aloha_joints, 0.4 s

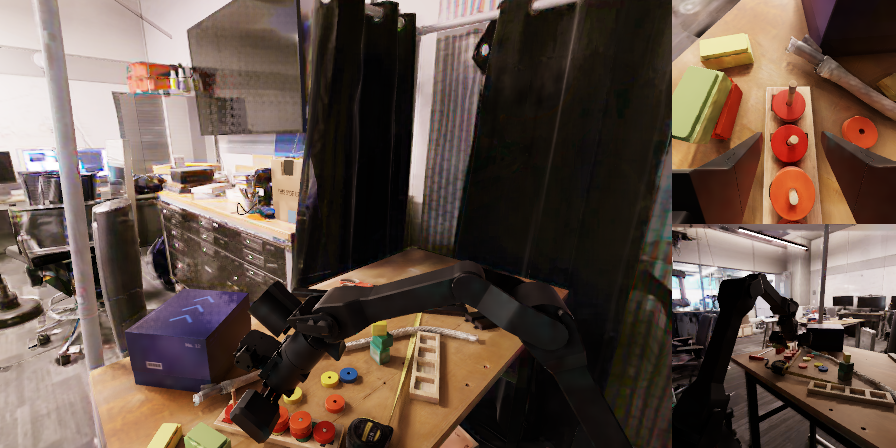R joints 14 122 98 -30 -2 -3, 529 142 43, 56 18 -81, 32 -95 0, 53. Camera 158 447 480, 54 -80 -25, -83 -56 -1
[0.249, 2.128, 1.711, -0.526, -0.041, -0.060, 0.61]

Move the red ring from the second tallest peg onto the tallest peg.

[0.249, 2.135, 1.675, -0.480, -0.040, -0.059, 0.60]
